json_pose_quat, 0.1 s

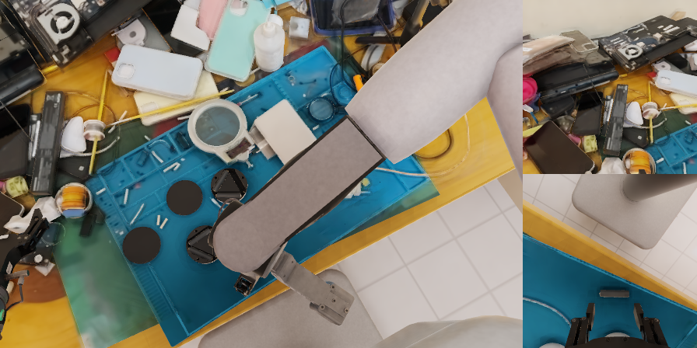R 244 16 50, 0 0 -100, -50 87 0, 49. L 469 323 126, 79 -20 -58, -26 -97 -3, 70. Camera 158 52 810, 29 -15 -95, -45 -89 0
{"right": {"position": [0.244, 0.016, 0.050], "rotation": [0.000, -0.258, 0.966, -0.001], "gripper": 0.049}, "left": {"position": [0.469, 0.323, 0.126], "rotation": [0.048, 0.881, -0.121, 0.456], "gripper": 0.070}}

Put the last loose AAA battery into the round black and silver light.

{"right": {"position": [0.244, 0.017, 0.045], "rotation": [0.001, -0.260, 0.966, -0.001], "gripper": 0.050}}
